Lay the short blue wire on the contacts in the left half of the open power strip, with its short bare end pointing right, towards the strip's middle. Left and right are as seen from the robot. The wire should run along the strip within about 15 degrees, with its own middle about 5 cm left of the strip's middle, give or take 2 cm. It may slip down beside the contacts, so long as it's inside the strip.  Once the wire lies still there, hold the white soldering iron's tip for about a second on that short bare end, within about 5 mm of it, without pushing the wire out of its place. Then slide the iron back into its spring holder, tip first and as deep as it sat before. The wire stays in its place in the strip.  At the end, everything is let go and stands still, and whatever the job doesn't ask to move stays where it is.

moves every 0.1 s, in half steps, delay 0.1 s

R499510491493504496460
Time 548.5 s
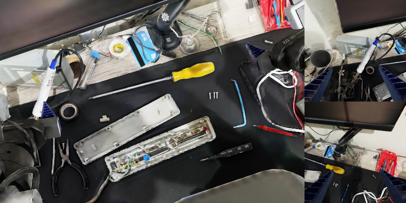C573 R558717352453559566582502557104e623688254 L433717312487559580599501515104e455712207

R497520484485506493460
R490532472475508488460
R493544462466512483464
R488546458464512482476
R489550457462514482490
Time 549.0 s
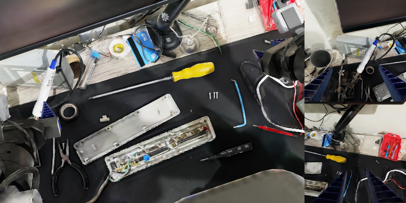C573 R558726345466577554588505548040e620687263 L433717312487559580599501515104e455712207

R491552457460516481500
R491552457460516481500
R487556454460514481500
R487558454458514480500e460482561
R489564457459514483500e463478556
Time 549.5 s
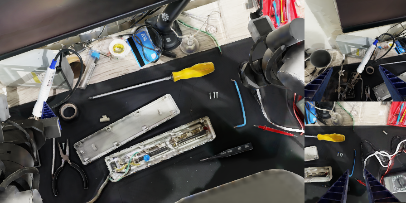C573 R554742331489597520595505530035e608688279 L433717312487559580599501515104e455712207

R501568463464514480500
R498574468473510487500
R495574482483506493500
R499562491493504496500e493494510
R499550496e503488509
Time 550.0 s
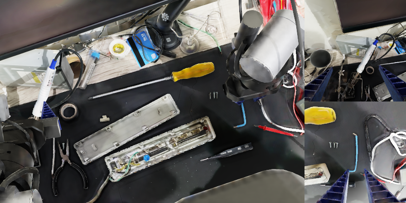C573 R554758325499600501597500522035e600688285 L433717312487559580599501515104e455712207

R508526502
R503508499
hold
hold
R500506500500502500490
R502510501500504500490
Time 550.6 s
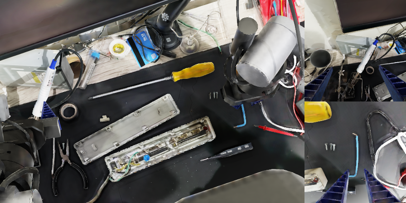C573 R554763325500600501598500522030e600686286 L433717312487559580599501515104e455712207

R503512499498504499494
R501514498
R501514498499504502500e505490506
R500512500e506488506
R508510502
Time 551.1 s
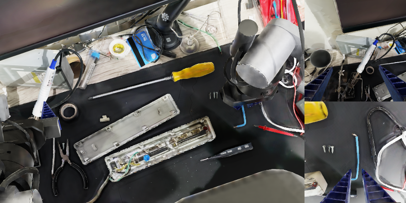C573 R554766325499600500598501519025e600686286 L433717312487559580599501515104e455712207

R502512501501502498500
R500512500
R497512497
R498510499
R501510498
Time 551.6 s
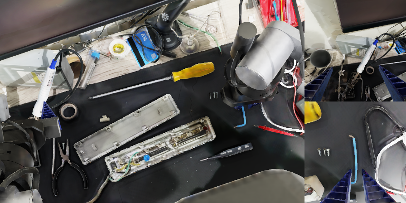C573 R555769325500600500598500517025e600686287 L433717312487559580599501515104e455712207

R501512498
R499512497
R500500500
R500500500
hold
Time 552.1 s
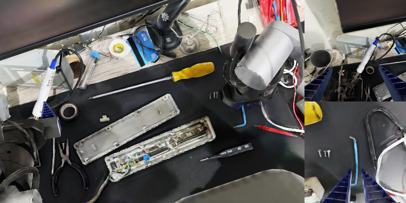C573 R555769326500600501598500518024e600686287 L433717312487559580599501515104e455712207

hold
hold
hold
R499502497500500500476
R499502497500500500476
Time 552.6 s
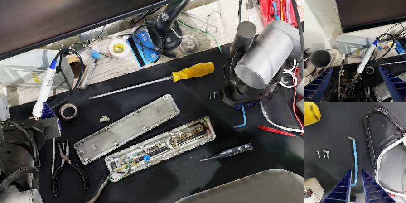C573 R555769326500600500598500518011e600686287 L433717312487559580599501515104e455712207

R503476499500500500489
R503450499
R487428500502508501500
R469420492504516501500
R438448476504532501498e485486520
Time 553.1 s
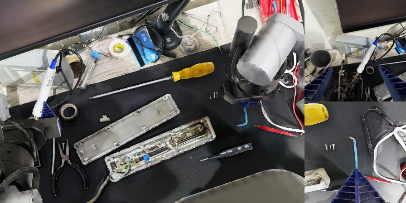C573 R553759324501600500599499513003e600684288 L433717312487559580599501515104e455712207

R417480465502546501498e467500519
R410496455499546502499
R410496455499546502499
R410496455502548501499
R408496454502548501499e444508512
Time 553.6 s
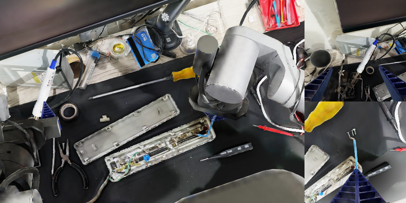C573 R530755312501600501593499464003e588688290 L433717312487559580599501515104e455712207

R408498452499548502499e443500513
R411496457502548501499
R408498454500548500499
R408498454499548502499
R420502460499540502499e441496502
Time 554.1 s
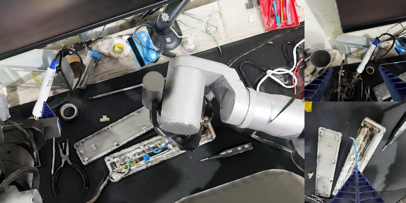C573 R506754300500600500566500425003e572691290 L433717312487559580599501515104e455712207

R430508461500532500499e448488506
R447514477503516499499
R455520477
R478512491
R492502498e496488511
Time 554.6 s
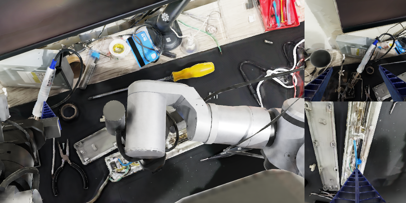C573 R493758293500600500555500416003e560691289 L433717312487559580599501515104e455712207

Re504488514
R502500507
hold
hold
hold
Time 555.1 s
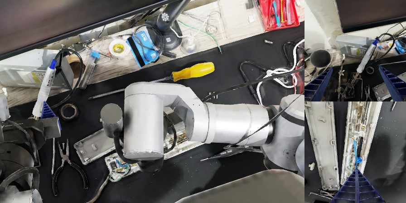C573 R493758293500600500555500416003e560690290 L433717312487559580599501515104e455712207

hold
R499506502
R497512501500498500498
R498514499
R497514497500496500498e499482516
R497510497e502478521
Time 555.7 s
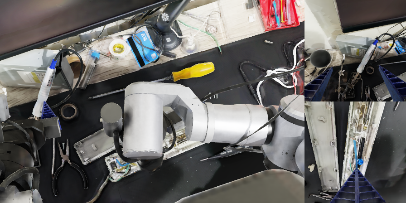C573 R492760293500600500555500417003e560690290 L433717312487559580599501515104e455712207

R503510505
R500512500
R500510500
R501506498
R499502496e500492506
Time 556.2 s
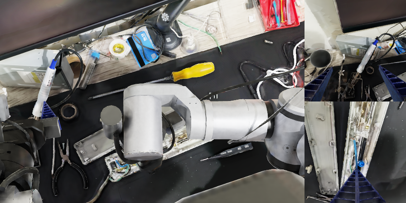C573 R492762293500600501556500417003e560687292 L433717312487559580599501515104e455712207

R499502496e500492506
hold
hold
R502498501498498499540 L500500500500500500460
R503494499498500499540 L499500502500500500460
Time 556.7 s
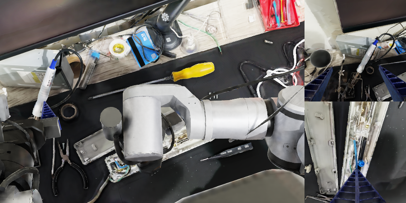C573 R492762293500600500557500418008e560686293 L433717312487559580599501515097e454712206

R501474503500502500540 L499500502500500500460e462492486
R499452502501500503540 L500500500500500500473e451488482
R518450516496504511540 L504512499499500510486
R542458528490508518529e586478525 L510520503502498520500
R565474540486512523513e619484515 L521532507503498530500e496498461
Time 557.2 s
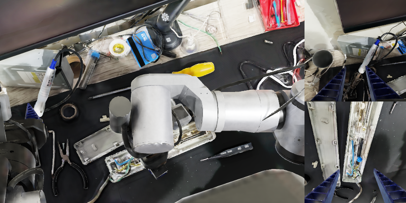C573 R497753296494600496554500416086e570684294 L433719312481557580598509517044e452711203

R570480543487512527500 L525544506502498539500e496496461
R577484543485514527500 L532552506502500540500
R573482542485514527500 L534556506502498539500
R572482544485514527500 L534556506502498540500e511500485
R571484541486514525500 L534558506502500540500e495498494
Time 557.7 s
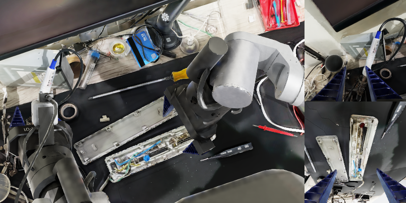C573 R516748306468593484545501411089e598681292 L437729314456542579586545524044e460712198

R552490533490514518500 L532554510502502540500
R534494524494510513500 L531556508502500539500
R513494511496504507500 L523544505502502528500e481500519
R504498508 L518536504499504516500e457498522
L506512502501504509500
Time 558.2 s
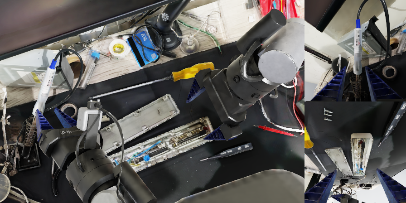C573 R524747312458589482539500408089e609679287 L442738316444526579569568526044e462713200

R496498501 L504510499
R496498499 L499506497
R496496499 L501506498
R496498499 L501506498
L499506497
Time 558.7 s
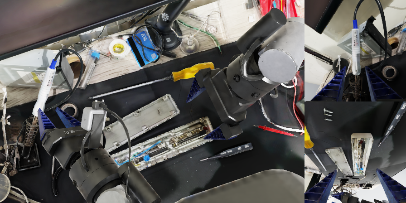C573 R524747312458589482539500408089e609679287 L443738316444525579567569525044e461713202

L500504500
hold
hold
hold
hold
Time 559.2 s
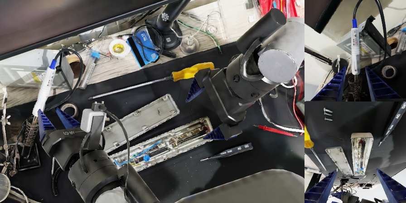C573 R524747312458589482539500408089e609679287 L443739316445525580568569525044e459713201

hold
L493504510
L485506520
L479506527
L479506527e463494537
L479506525e457492537
